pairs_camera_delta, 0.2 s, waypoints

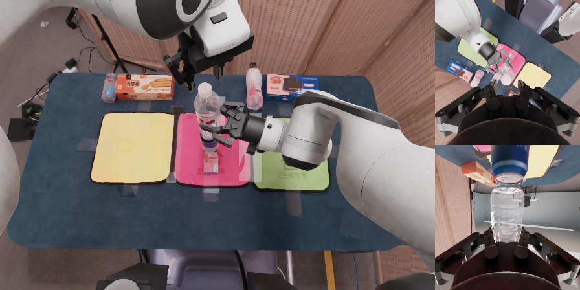R -26 -79 654, -95 -28 11, -30 89 -33, 50. L -27 -138 473, 0 35 94, -87 46 -17, 52. Camera 842, 0 -34 -94

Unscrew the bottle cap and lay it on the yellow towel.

R: position x=-4 y=+2 z=-7 rotation rx=+0.3 ry=-0.7 rz=-0.7 grip=-1 | L: position x=+6 y=-6 z=-2 rotation rx=-0.2 ry=+0.3 rz=+1.5 grip=+1
